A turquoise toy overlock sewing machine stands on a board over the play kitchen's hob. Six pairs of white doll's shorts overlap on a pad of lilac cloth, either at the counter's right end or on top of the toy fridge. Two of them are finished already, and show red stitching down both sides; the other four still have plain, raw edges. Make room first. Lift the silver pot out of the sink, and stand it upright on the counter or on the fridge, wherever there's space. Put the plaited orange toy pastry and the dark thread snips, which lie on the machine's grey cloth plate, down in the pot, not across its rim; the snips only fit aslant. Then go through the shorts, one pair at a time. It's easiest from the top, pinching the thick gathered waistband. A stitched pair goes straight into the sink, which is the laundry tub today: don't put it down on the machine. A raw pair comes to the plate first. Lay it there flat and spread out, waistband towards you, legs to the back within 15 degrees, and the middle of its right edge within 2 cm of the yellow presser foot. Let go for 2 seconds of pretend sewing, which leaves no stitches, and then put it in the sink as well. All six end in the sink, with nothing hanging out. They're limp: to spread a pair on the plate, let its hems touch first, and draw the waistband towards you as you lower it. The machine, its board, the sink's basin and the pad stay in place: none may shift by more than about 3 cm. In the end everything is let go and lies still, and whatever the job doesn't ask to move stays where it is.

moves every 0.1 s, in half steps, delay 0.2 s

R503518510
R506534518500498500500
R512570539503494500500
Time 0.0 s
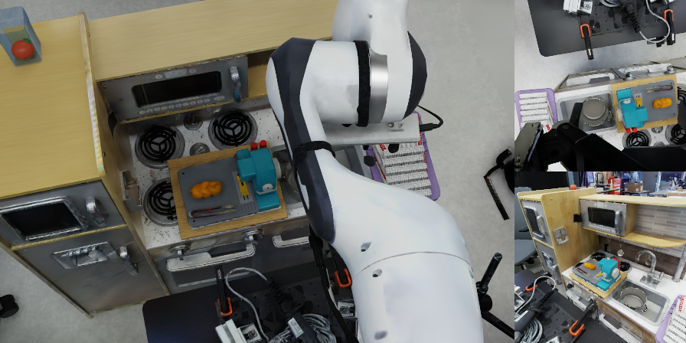C565 R536724364497599488400496492085e539651253

R519600556503492500500
R527628570503488500500
R530642578503488500500
R533648581504486499500
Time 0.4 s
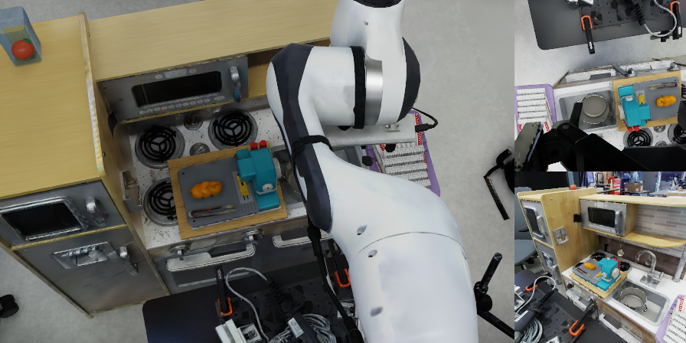C565 R537736371497599489401496489085e539651259

R532648584504486499500
R531646585504486499500
R531646585503486500500
R529646586504488502500
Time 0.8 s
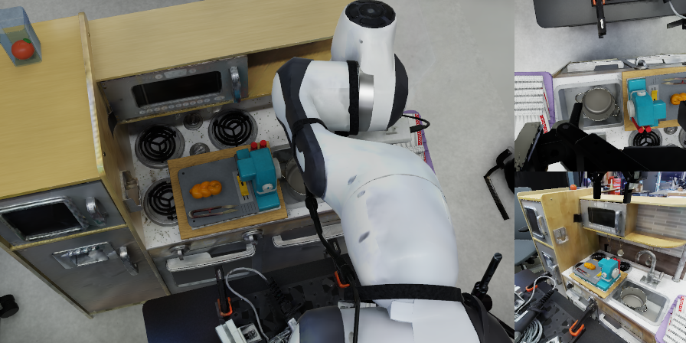C565 R541758382499600491401497483085e538652274

R530644591504488502500
R531642595504488502500
R532642599504486502500
R533644604504486502500
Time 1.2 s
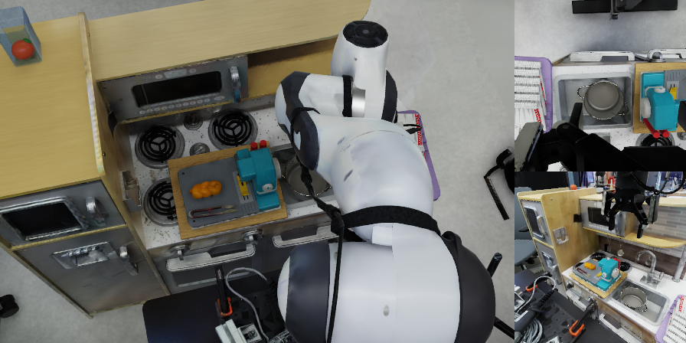C565 R545780392500600493403498477085e536657292

R533646604504486502500
R531648605506488501500
R529648606506488501500
R523650604504488502500
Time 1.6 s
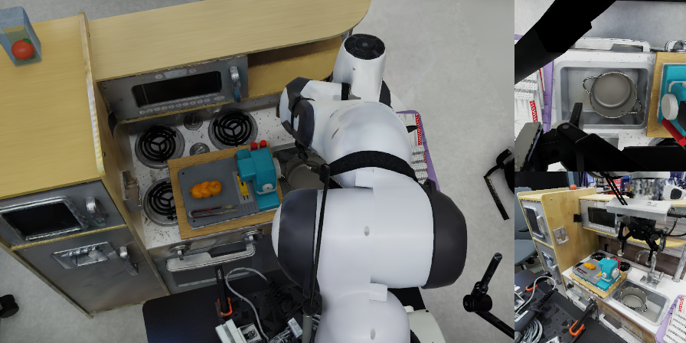C565 R549801404500600494404499471085e535667311

R521652602505486504500
R516650596505486504460
R513648589508488504460
R507642581508488504460
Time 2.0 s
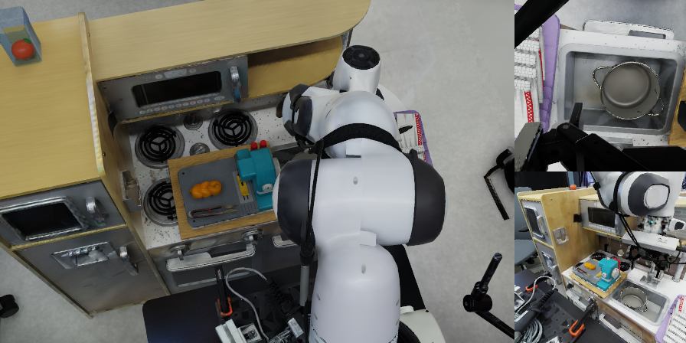C565 R552823414501600495406500466082e536683326

R503638576508490504462
R500632568506490505472
R499628564506490505481
R499604554505492504490
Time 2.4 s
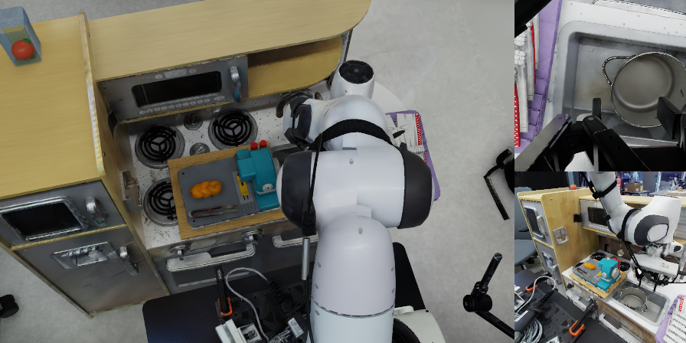C565 R553844421502600497408500461044e538700337

R500582548507494502500
R499546541505496504500
R500520536505496504500
R501502530505496504500
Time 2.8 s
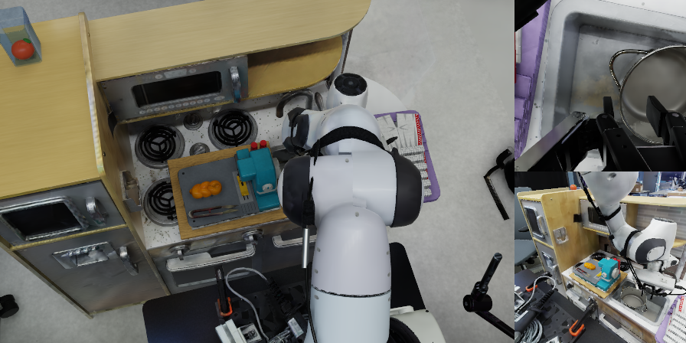C565 R553858425502600498409501458034e539712341

R500496523505498504500
R501496517
R501498514
R501498512
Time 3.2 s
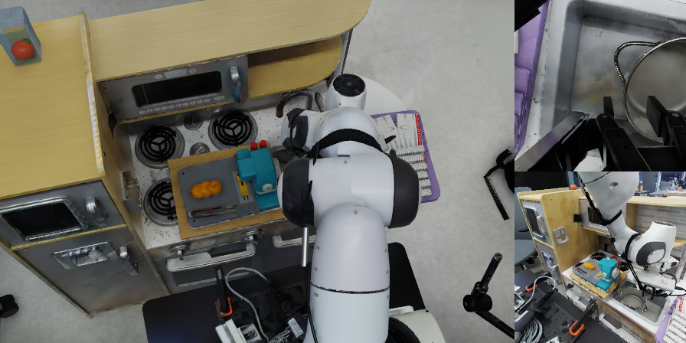C565 R553859427502600499409501458034e539715342

R502500509
R499502506
R497502502
R496502501
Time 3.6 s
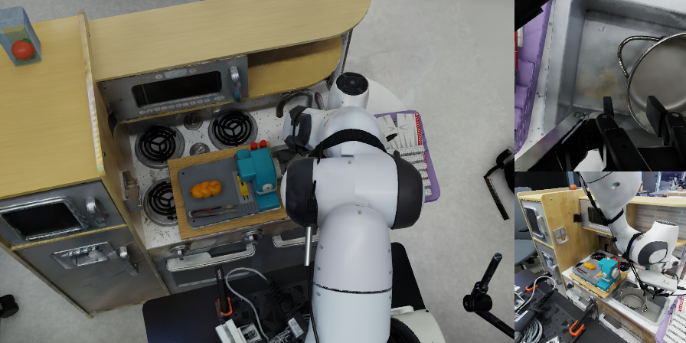C565 R553859429500600500410500457034e540715342

hold
hold
hold
hold
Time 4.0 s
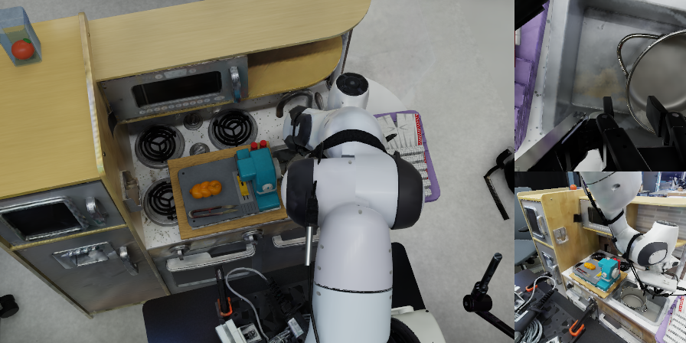C565 R553859429500600500409500457034e540716342

R496514495
R494530492
R493546491
R492556493
R495560496
R497558502
R499552506
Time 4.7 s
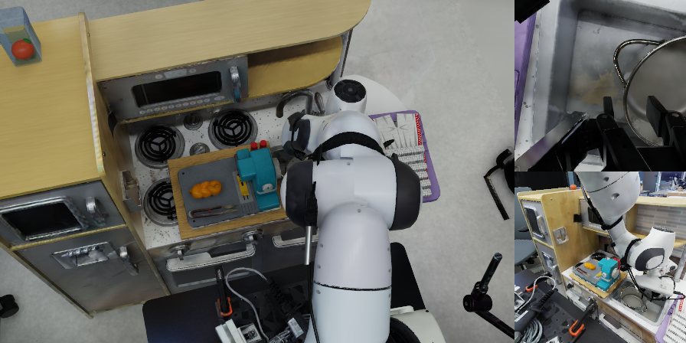C565 R552866427500600500410500457034e540720343

R499546508
R499530508
R499518508
R501506507500500500466
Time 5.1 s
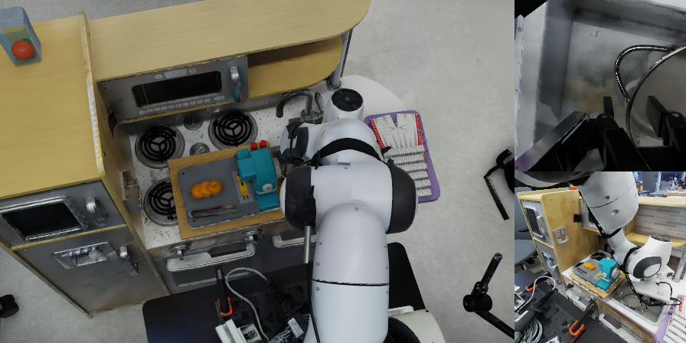C565 R552873427500600500410500457034e540726344

R499500506500500500466
R500498503500500500469
R498500501500500500479
R499500498498500501488
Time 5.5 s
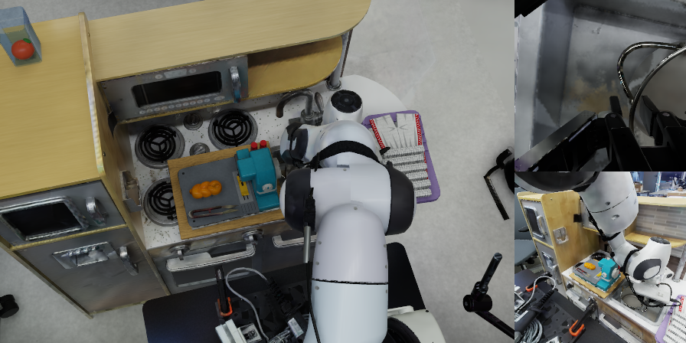C565 R552874428500600501410500457012e540728344

R500502497497500500492
R500502497497500500493
R500502497497500500493
R500502497
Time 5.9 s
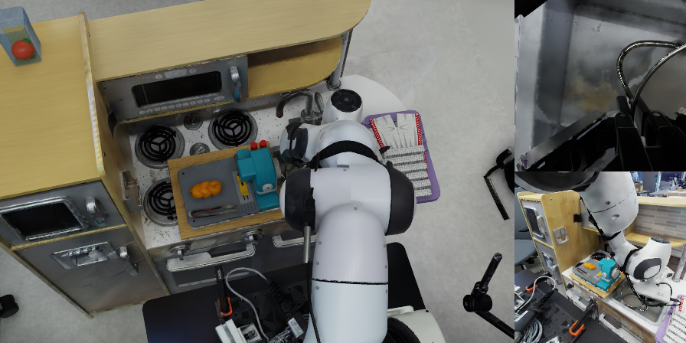C565 R552873428500600501410500457008e540728344

R502502496
R502504496
R502504496
R502504496
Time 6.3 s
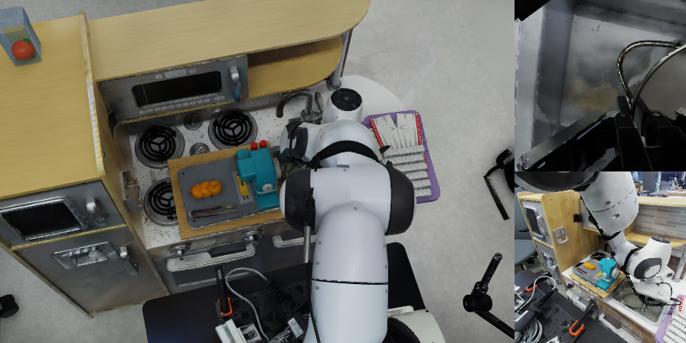C565 R552873428500600500410500457008e540727344

R502504496
R502504496
R502504496
R502482496
R504462495
R505418494
R507374492
R510330487
R511302479
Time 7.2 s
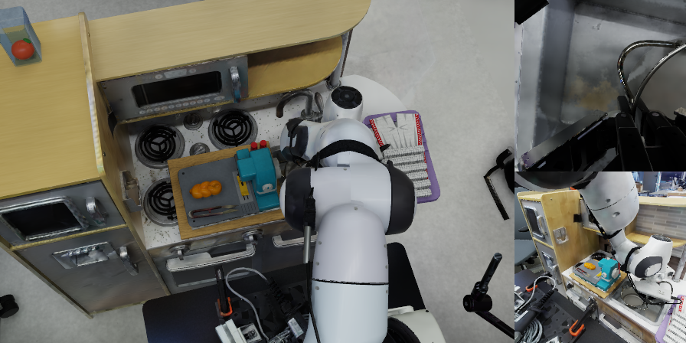C565 R552869429500600500410500457006e540723343

R511286469
R509284460
R506288452
R504292449
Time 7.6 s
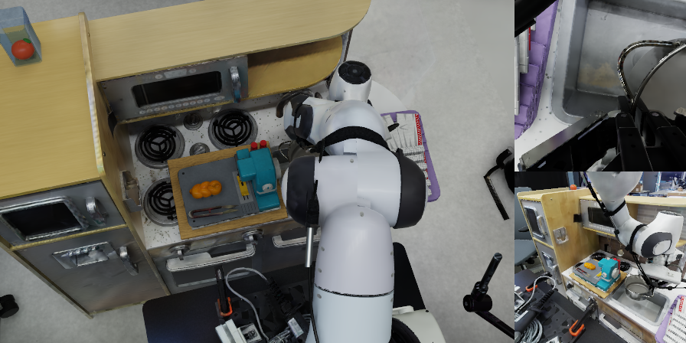C565 R553844432499600501410500457006e540707339

R489300443
R476304437
R452314428
R433322420
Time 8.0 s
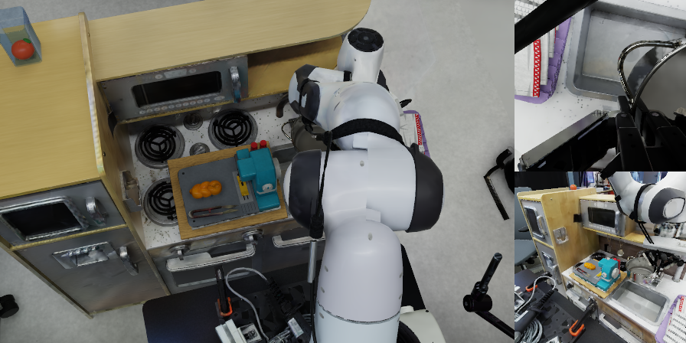C565 R553818430499600500410499456006e539688330

R412336414
R400348408
R395356404
R395360401
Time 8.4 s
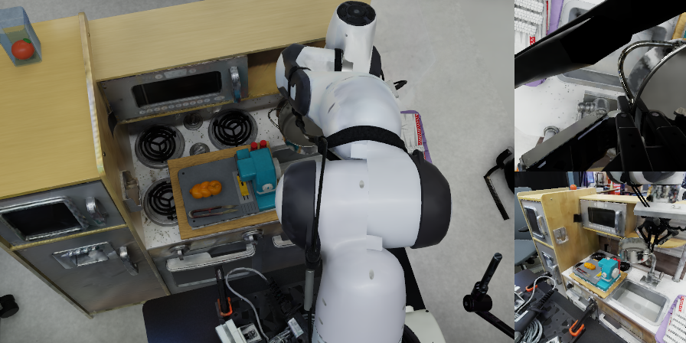C565 R541795425499600500410499456006e535674319

R395362401
R397364403
R398364405
R398366407
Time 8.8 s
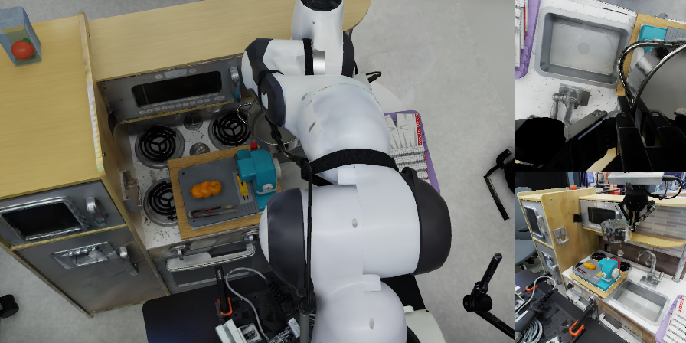C565 R524776416499600499410499456006e531664306

R399368409
R400368411
R398372412
R398374415
